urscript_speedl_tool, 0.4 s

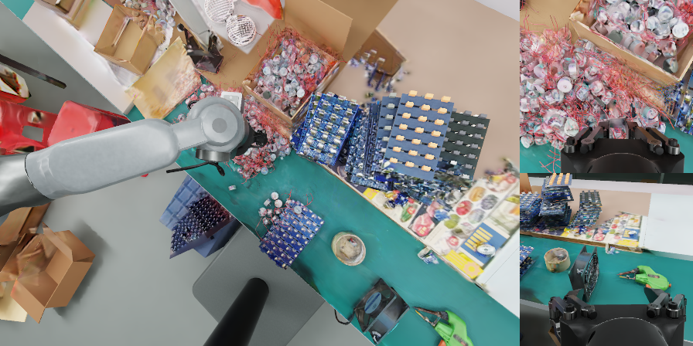R 160 508 -486, 32 59 74, 91 2 -40, 89. L -143 626 162, 2 98 21, 99 1 -15, 24. Camera 719, -21 97 9, 98 21 0

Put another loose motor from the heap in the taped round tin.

speedl(in_tool([0.000, 0.000, 0.000, 0.00, 0.00, 0.00]), a=5) # right
rq_move(0) # right
speedl(in_tool([-0.095, 0.097, -0.041, -0.05, 0.00, 0.19]), a=5) # left
rq_move(221) # left
